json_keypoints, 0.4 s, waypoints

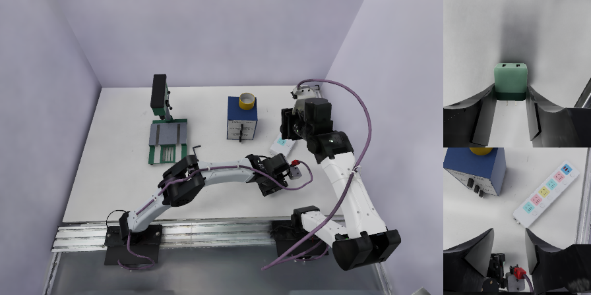R 292 -254 277, 81 14 -58, 17 -98 1, 46. L 170 -211 26, 12 -48 -87, -97 -24 0, 41. Camera -184 -2 954, 51 -2 -86, -3 -100 1
{"right": {"points": [194.9, -269.8, 346.4, 285.9, -221.3, 276.8, 297.3, -285.9, 277.6]}, "left": {"points": [155.7, -153.8, 130.4, 140.6, -218.6, 25.9, 199.9, -203.8, 26.0]}}

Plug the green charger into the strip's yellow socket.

{"right": {"points": [195.0, -269.8, 346.5, 286.0, -221.2, 276.8, 297.3, -285.9, 277.5]}, "left": {"points": [158.4, -139.5, 158.7, 163.4, -203.0, 56.6, 182.8, -198.3, 56.5]}}
